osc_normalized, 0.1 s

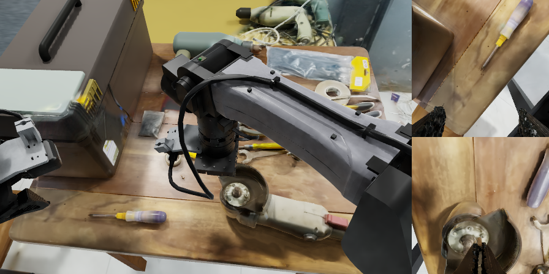R 260 -15 135, -5 -1 -100, 100 -4 -5, 6. L 165 274 213, 24 -20 -95, -82 -57 -9, 59. Camera 12 -47 636, 54 11 -84, 11 -99 -6

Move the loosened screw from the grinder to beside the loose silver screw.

[0.015, 0.073, -0.001, 0.069, -0.017, -0.018, 1.00, 0.000, 0.000, 0.000, 0.000, 0.000, 0.000, -0.27]
